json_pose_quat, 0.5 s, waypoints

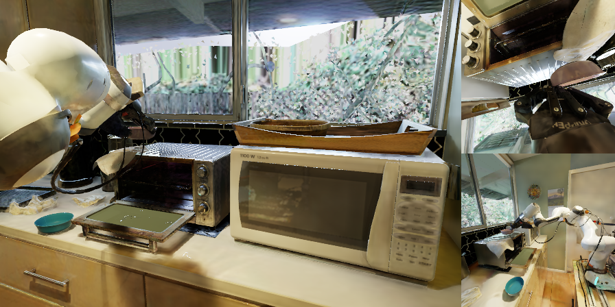R 747 101 339, 78 7 -62, 9 97 23, 6. Camera 27 -604 434, 86 47 -18, 48 -88 -1
{"arm": {"position": [0.747, 0.101, 0.339], "rotation": [0.429, 0.091, 0.895, 0.086], "gripper": 0.006}}

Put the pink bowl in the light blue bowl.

{"arm": {"position": [0.582, 0.231, 0.348], "rotation": [0.439, 0.094, 0.889, 0.088], "gripper": 0.000}}
